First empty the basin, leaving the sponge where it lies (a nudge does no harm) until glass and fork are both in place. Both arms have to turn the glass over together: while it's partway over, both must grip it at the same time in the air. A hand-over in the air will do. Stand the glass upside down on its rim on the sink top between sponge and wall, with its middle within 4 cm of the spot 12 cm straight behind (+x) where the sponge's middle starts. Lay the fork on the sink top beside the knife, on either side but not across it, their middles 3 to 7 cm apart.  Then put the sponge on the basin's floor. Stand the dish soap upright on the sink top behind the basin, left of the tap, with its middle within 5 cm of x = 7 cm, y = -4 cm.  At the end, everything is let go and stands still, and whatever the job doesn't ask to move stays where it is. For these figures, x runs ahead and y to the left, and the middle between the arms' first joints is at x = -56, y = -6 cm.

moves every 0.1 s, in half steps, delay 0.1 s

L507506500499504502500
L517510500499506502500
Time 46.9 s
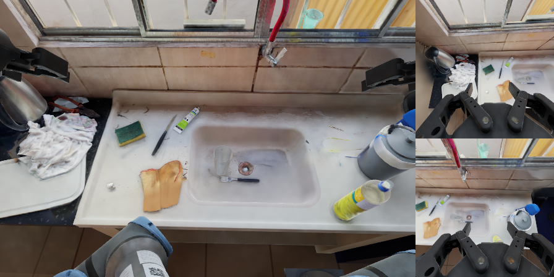C558 R588584332499588547600500502087 L421581334499588548600502498087

L539526501497516505500
L554536499495520504500
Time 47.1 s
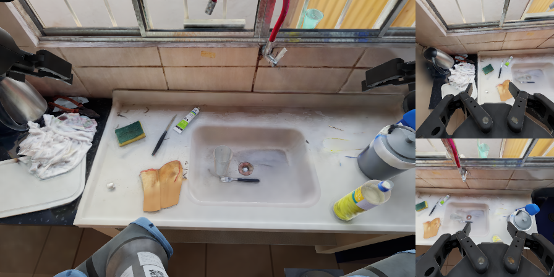C558 R588584332499588547600500502087 L422583334500588548600503496087

L580554501493532507493
L592562502491536509493
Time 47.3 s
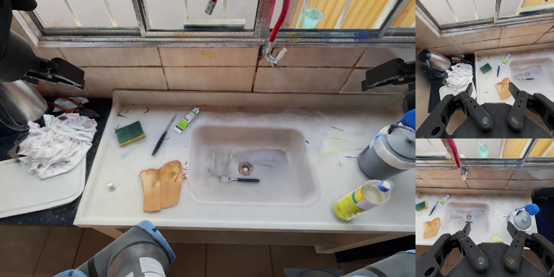C558 R588584332499588547600500502087 L428586334502589546599504488087

L605570501489542512490
L603572500489540512500
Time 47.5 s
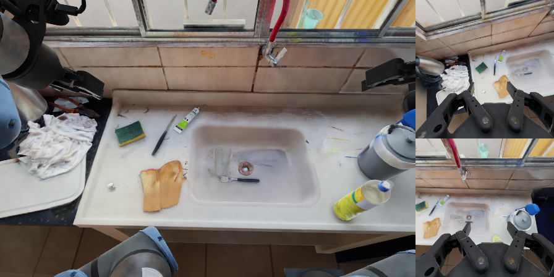C558 R588584332499588547600500502087 L437592334504590543597506477080

L605572501490540510493
L605572501490540510500
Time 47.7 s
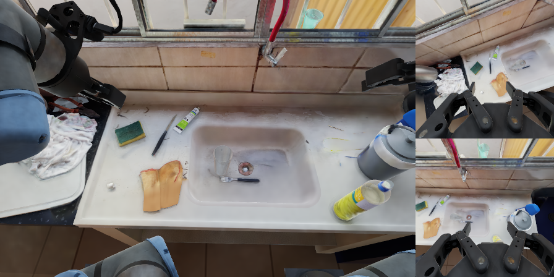C558 R588584332499588547600500502087 L446598334506592539593509464076

L605570501490542510493
L605572501489542512500
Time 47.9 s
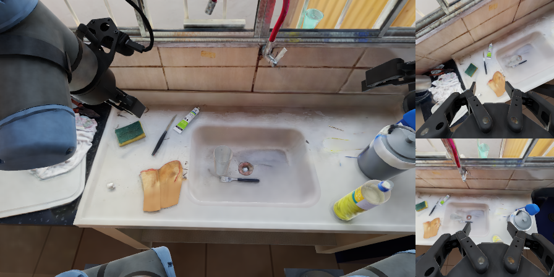C558 R588584332499588547600500502087 L455605334508593536587510453073

L605572501490542510493
L605572501489540509500
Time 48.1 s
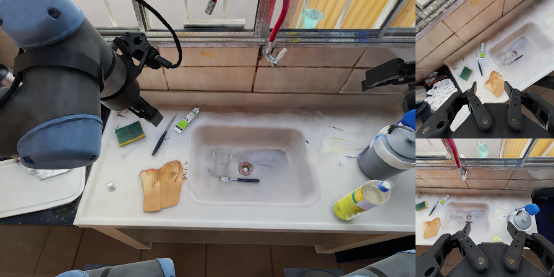C558 R588584332499588547600500502087 L465611334509594532580512441069

L605572501489540509493
L605572501489540512500
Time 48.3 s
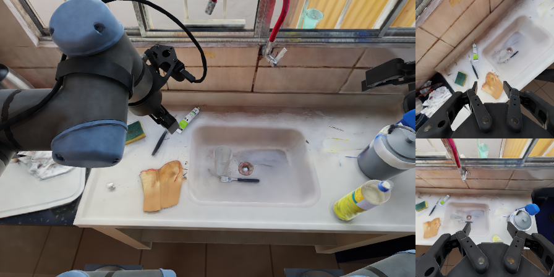C558 R588584332499588547600500502087 L474618334510596527572512431065

L605572501490542510493
L605570501490542510500
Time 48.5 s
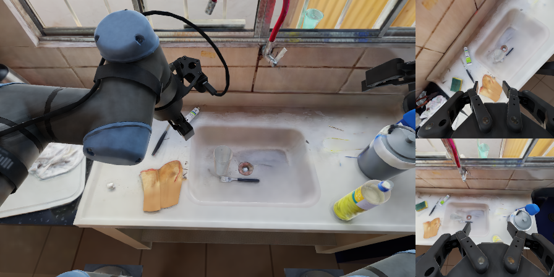C558 R588584332499588547600500502087 L484624334510597522562511422061

L605570501490542510493
L605568501490542510500
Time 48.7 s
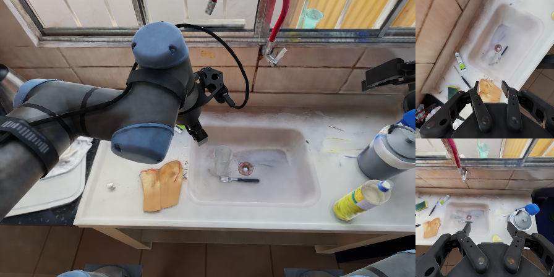C558 R588584332499588547600500502087 L493631334510598518551510414058

L605570501490542510493
L605570501490542510500
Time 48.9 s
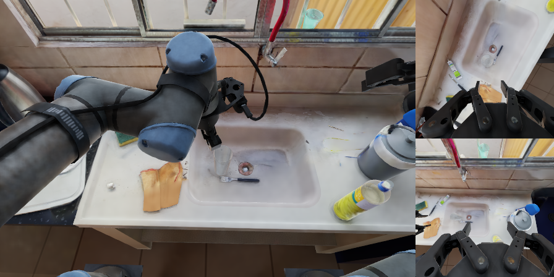C558 R588584332499588547600500502087 L502637334509599513539509408054

L605574501490540510489
L602576501490540510492
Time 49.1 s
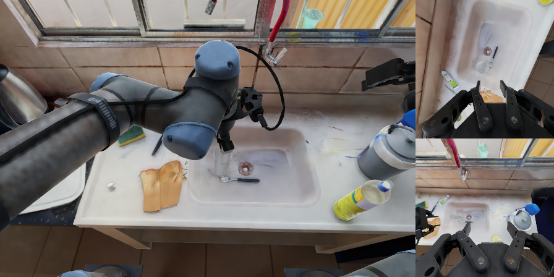C558 R588584332499588547600500502087 L512643334507599509526507404050

L596588502490536510491
L592596502491536509500
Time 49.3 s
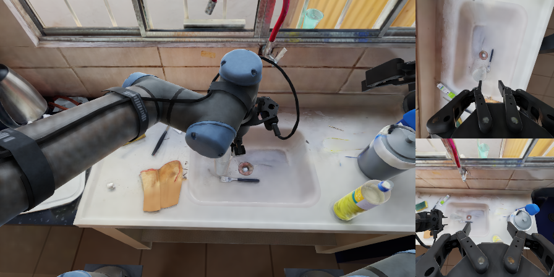C558 R588584332499588547600500502087 L521650334505600505514505401043

L578614501493528507500
L568624501494524505500
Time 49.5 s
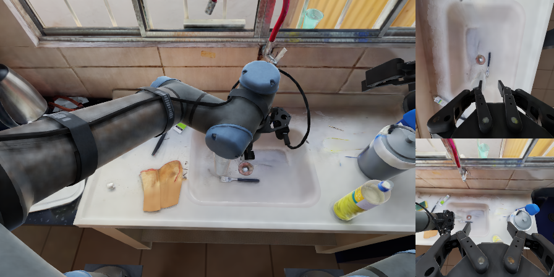C558 R588584332499588547600500502087 L529659335502600502504502400041

L546638501497516505500
L534642500498512503500
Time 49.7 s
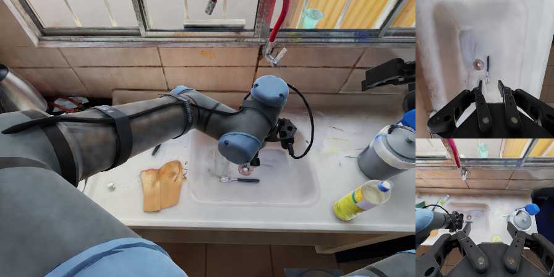C558 R588584332499588547600500502087 L534671335501600500497500400041

L518628498
L511610498
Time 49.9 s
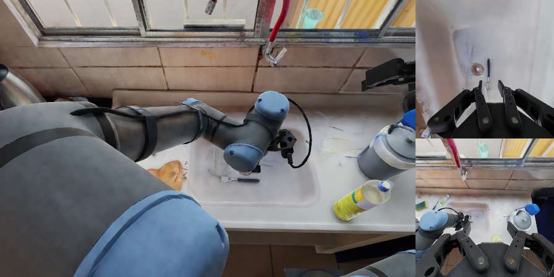C558 R588584332499588547600500502087 L537683335500600500494500400041

L506574499
L504552498
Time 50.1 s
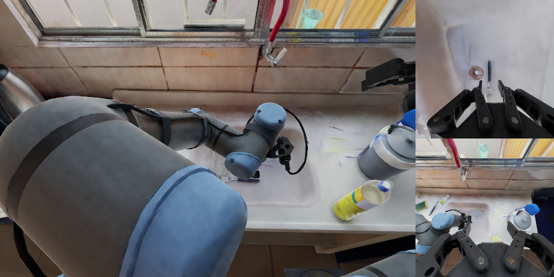C558 R588584332499588547600500502087 L538692335500600500493500400041

L501522498
L501512498
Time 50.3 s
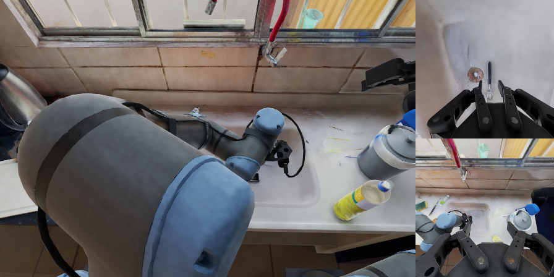C558 R588584332499588547600500502087 L538696335500600500493500400041

hold
hold
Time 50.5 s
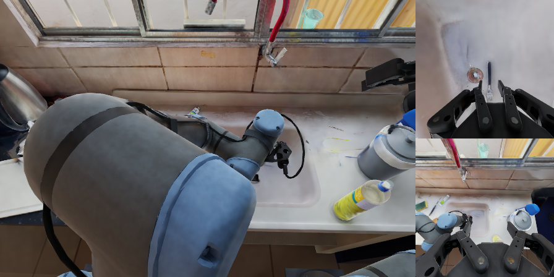C558 R588584332499588547600500502087 L538697334500600499493499400041

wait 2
L500512500
L498522499
L495546497500498500493
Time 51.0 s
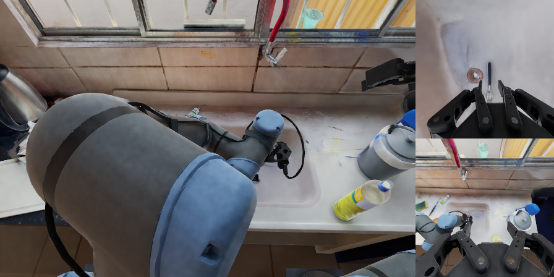C558 R588584332499588547600500502087 L538698335500600500493500400041

L492564494500498500493
L492566494500498500491
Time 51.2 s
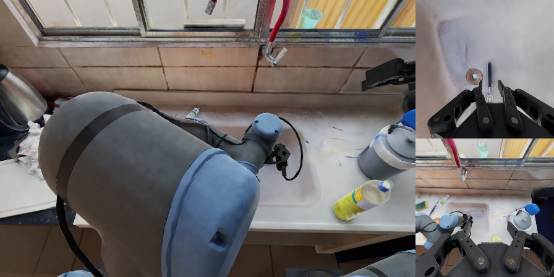C558 R588584332499588547600500502087 L538702334500600500494500400037

L492554497
L496536499
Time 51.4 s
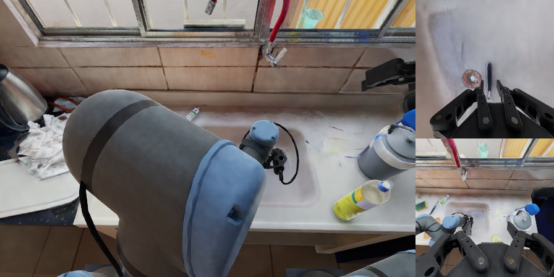C558 R588584332499588547600500502087 L537708334500600500494500400033

L497530500
L498516499500498500468
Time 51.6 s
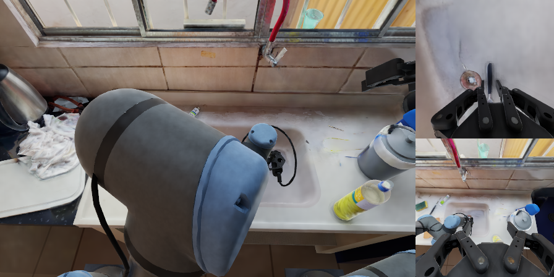C558 R588584332499588547600500502087 L537711334500600500494500400031

L498508499500498500468
L498500499500500500471
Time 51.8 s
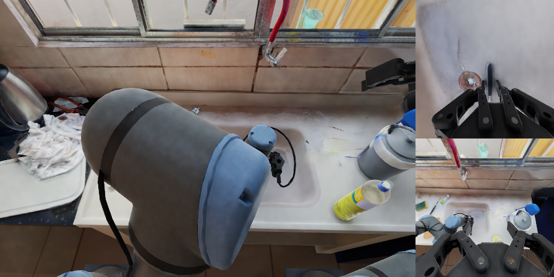C558 R588584332499588547600500502087 L537712334500600500494500400021

L500500500500500500486
L500500500500500500486
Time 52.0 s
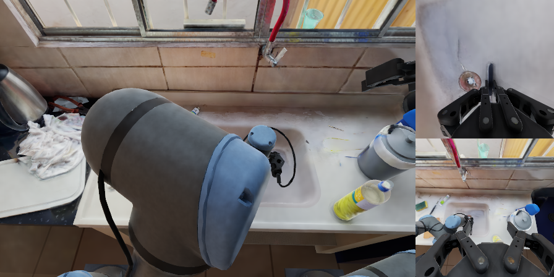C558 R588584332499588547600500502087 L537712334500600500495500400013

L500500500500500500486
L499500502
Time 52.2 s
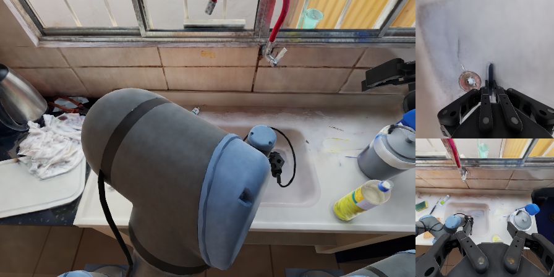C558 R588584332499588547600500502087 L537712334500600500495500400013

L498488499
L500476497
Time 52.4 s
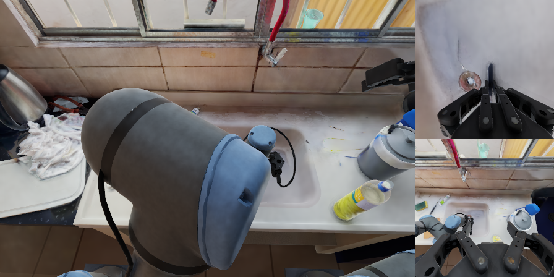C558 R588584332499588547600500502087 L537712334500600500494500400013

L501444491
L505420486
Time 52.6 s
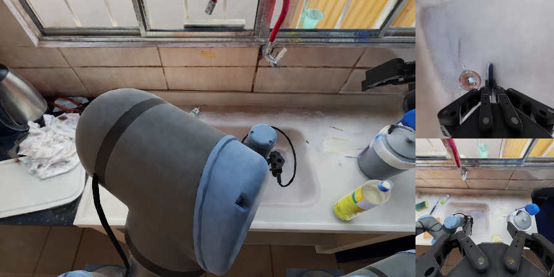C558 R588584332499588547600500502087 L537710333500600500494500400013

L505384479
L507366476
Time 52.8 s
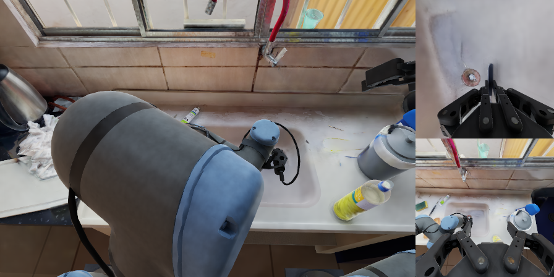C558 R588584332499588547600500502087 L537702332500600500494500400013

L505352476
L505352479
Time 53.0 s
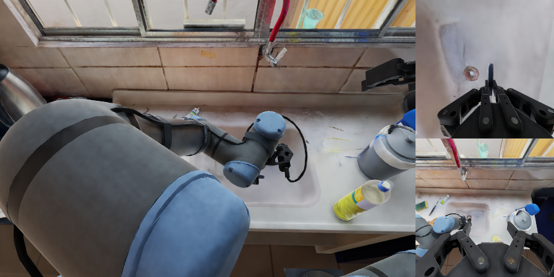C558 R588584332499588547600500502087 L538690330500600500494500400013

L486376492500490500490
L468400507500484500490
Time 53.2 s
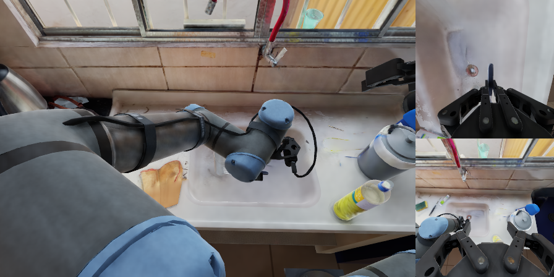C558 R588584332499588547600500502087 L538677328500600500495500400013

R492506501499502502500 L434442531500470500490
R483514503497504500500 L413464546501464498490
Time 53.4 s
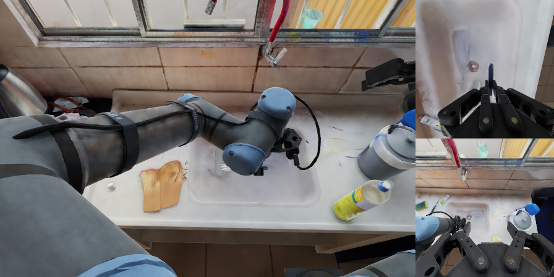C558 R588584332499588547600501502087 L534669329500600499501499400013

R464532506493510503500 L395492558500456500490
R448546507489514502500 L393498561500456500490
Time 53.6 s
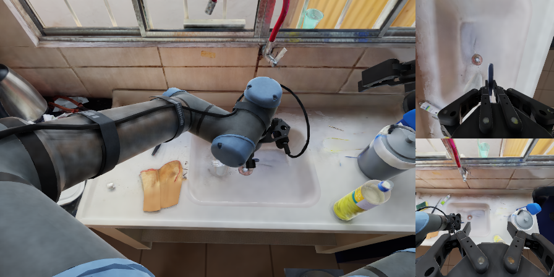C558 R586586332499589546600501500087 L526667333500600500513500401013

R423566512485520504500 L392504563500456500490
R409576514482524504500 L390502564502456501490
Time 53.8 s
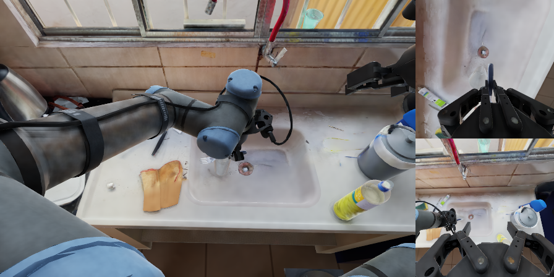C558 R581590333500590543600502495087 L516667339500600499526499404013

R401586515481526506500 L392504563500456500490
R398586516481528506500 L390504564500456500490
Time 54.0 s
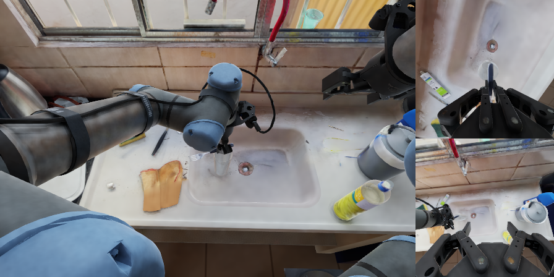C558 R572597334502593538599503488087 L507667344500600499539500408013

R398588516481528506500 L390504562501456498490
R395586516481528506500 L392502563502456501490
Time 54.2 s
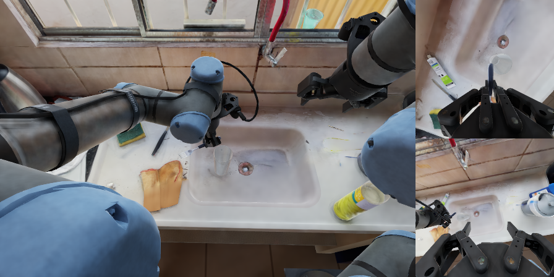C558 R563605336503595532598504479087 L497668350500600499552499414013

R398588516481526506500 L390504562500456500490
R396586515481526506500 L390504564500456500490
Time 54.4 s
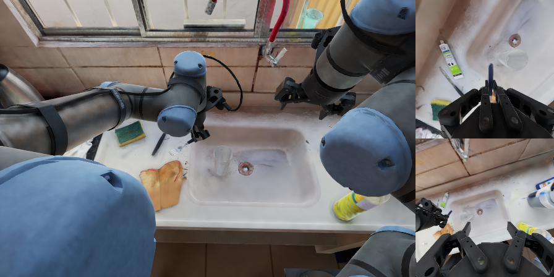C558 R554612337503596526595505470087 L487668356500600500563500422013

R396588515481528506500 L389506563500456500490
R396586515481528506500 L393506564500454500490
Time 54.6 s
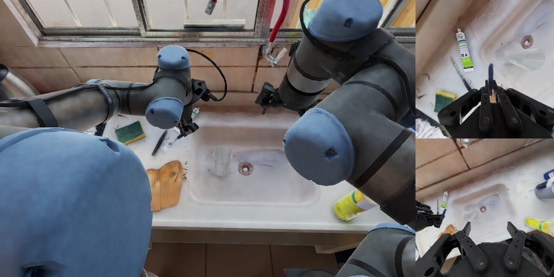C558 R545620339504598520592504462087 L477668361500600500573500432013

R395586516481528506500 L392504563500456500490
R397586518481526506500 L393504561500456500490
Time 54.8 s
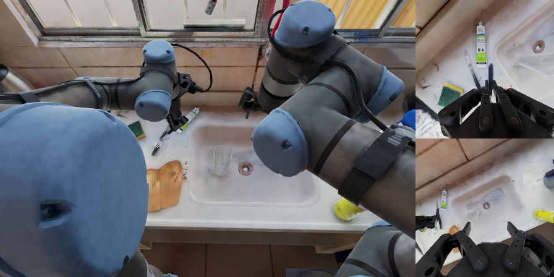C558 R535628340503599514589504454087 L467669367500600500582500443013

R404598518484524506500 L406516553500462500490
R412606516487522505500 L419528548500466500490
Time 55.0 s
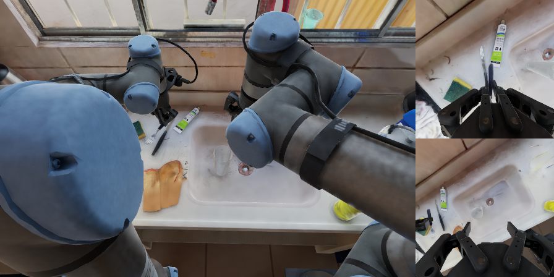C558 R526636342502600508585502447087 L458669372500600500589500454013

R432622516489518505500 L445556532500478500490
R451630514490514503500 L464574523500486500490
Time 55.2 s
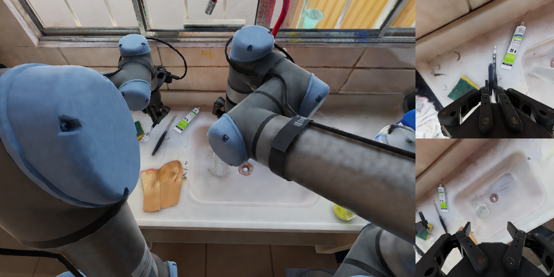C558 R518646343501600504581502441087 L451672376500600500593500463013

R475622511494506501500 L487576508
R487606511 L493562503
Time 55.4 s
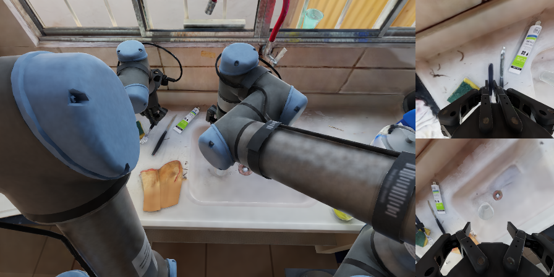C558 R514658345500600501578501438087 L448679378500600500594500466013

R498572506 L500542500
R501550506 L500532500
